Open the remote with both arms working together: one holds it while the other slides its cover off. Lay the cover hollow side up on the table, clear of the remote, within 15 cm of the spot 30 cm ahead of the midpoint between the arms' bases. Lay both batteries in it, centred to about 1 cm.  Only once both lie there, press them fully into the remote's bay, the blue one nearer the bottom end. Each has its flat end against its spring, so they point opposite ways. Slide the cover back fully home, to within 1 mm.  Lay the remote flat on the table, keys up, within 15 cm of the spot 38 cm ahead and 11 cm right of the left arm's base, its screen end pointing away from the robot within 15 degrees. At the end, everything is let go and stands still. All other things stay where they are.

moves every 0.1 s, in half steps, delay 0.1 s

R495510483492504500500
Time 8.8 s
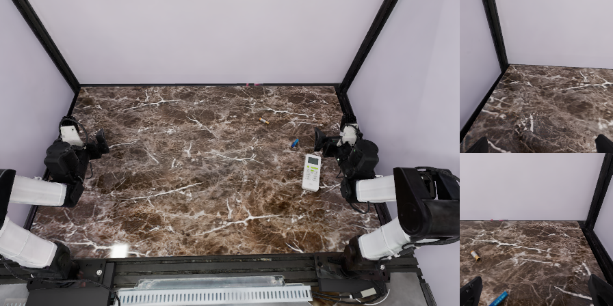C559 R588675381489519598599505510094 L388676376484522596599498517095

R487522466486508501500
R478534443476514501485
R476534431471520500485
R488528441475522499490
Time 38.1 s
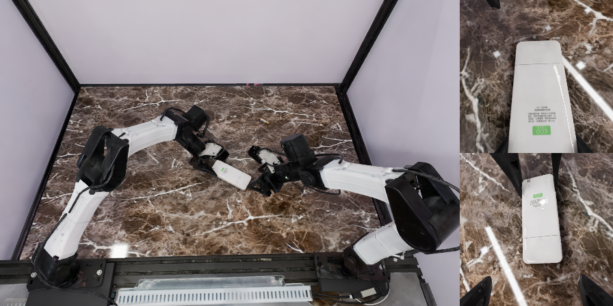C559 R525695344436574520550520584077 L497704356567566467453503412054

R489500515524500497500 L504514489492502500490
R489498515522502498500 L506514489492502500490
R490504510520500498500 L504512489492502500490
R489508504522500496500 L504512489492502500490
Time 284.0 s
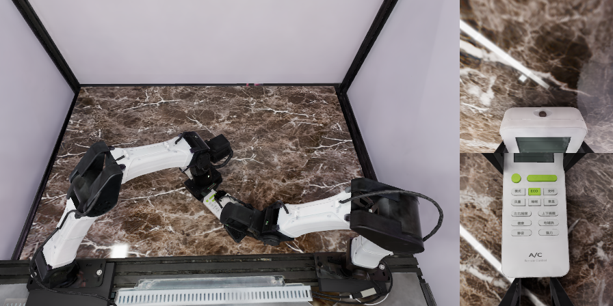C559 R507708315464585538573500568024 L485707335510598485570504571054

R490496512 L521504484
R490496512 L521504484
R490496512 L522504486
R490496512 L520504486
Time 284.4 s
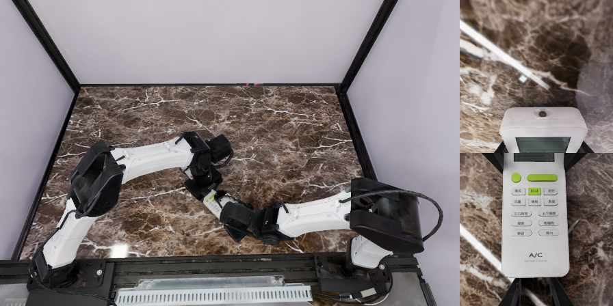C559 R507708315464585538573501568024 L485707335509598485570505571054

R490496512 L520504486497502495490
R490496512 L520504486497502495490
R490496512 L520504486497502495490
R490496512 L520504486497502495490
R490496512 L520504486497502495490
R490496512 L520504486497502495490
R490496512 L520504486497502495490
R490496512 L520504486497502495490
R490496512 L520504486497502495490
R504486497 L515504491497502495490
R517474482 L508504498497502495490
R533442469 L506480499497502495490
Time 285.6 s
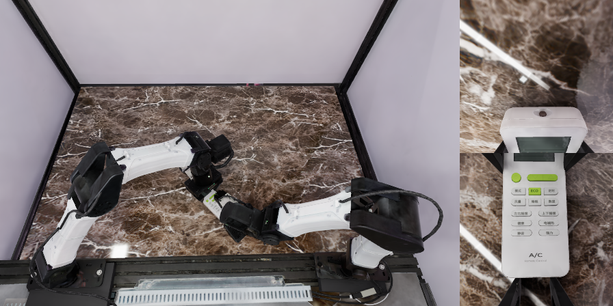C559 R507708315464585538573500568024 L485707335509598485570505571054

R547408458 L504454499497504495490
R549396458 L472420514497514496490
R556414464501506494500 L445388529499522496490
R553460479499508486500 L414394540500530498490
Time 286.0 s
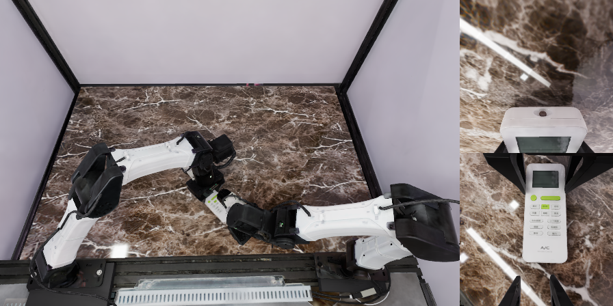C559 R509692309456581538571505570024 L486703333509598482574505567054

R543488489501508484500 L395402547502534498490
R533502493502508487500 L392410550505536495490
R526502495502506491500 L391428544505540495490
R520498498501506496500 L389448536504544497490
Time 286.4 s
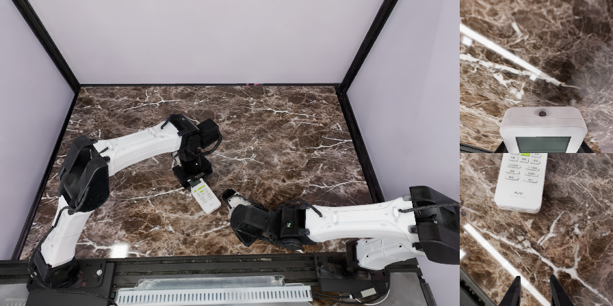C559 R512691308461584538573502569024 L474695341508598481581505558054

R516496499501504496500 L382462534504546499490
R514496497 L409466526504536499490
R510494498 L408464529506536499490
R504494499 L407460533507538496490
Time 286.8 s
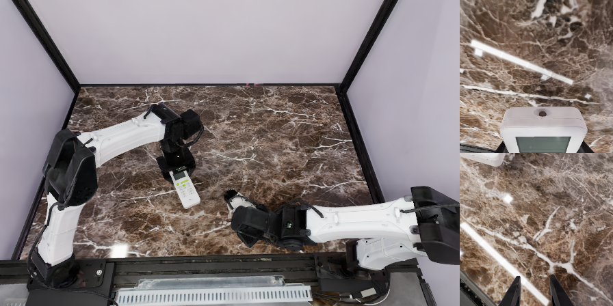C559 R514690308464584539574500568024 L462695345504598478589506545054

L392460534506542499490
L410460528506534499490
L406464529506534499490
L403468525504538499490
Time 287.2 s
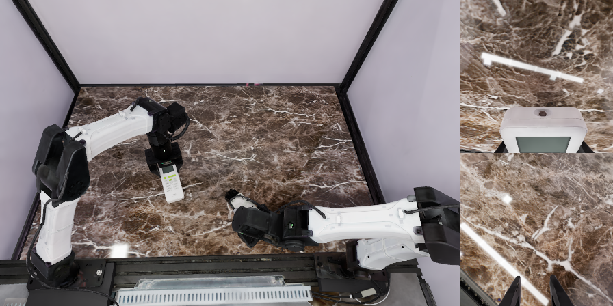C559 R514690308464584540574500567024 L452694350503598479595504532054

L391470528504542501490
L409468522504534501490
L411486522506530501490
L418504516504532501490
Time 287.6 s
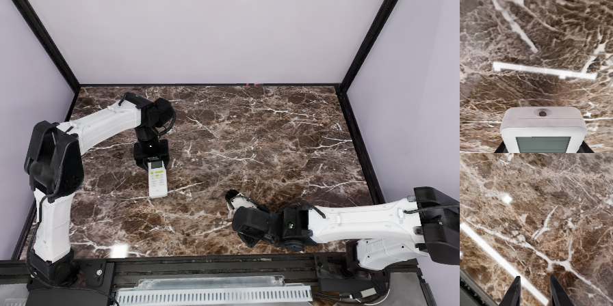C559 R514690308464584540574500567024 L442696354500598478598505519054

L418520518506532499490
L431530524508528498490
L440540528510522498490
L458538525510516498490
